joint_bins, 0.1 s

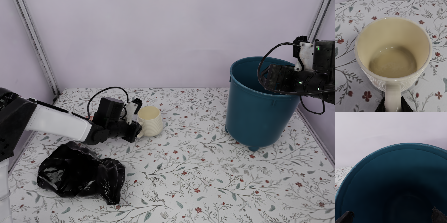R joints 13 72 65 -16 2 14, 401 -308 302, 90 17 -39, 9 -98 -20, 94. L joints -31 112 60 15 1 0, 434 133 62, 67 -43 -60, -53 -84 0, 16. Camera -172 4 651, 77 2 -64, 1 -100 -1

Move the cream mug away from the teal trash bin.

128 128 128 128 128 128 255 128 128 128 127 128 128 0
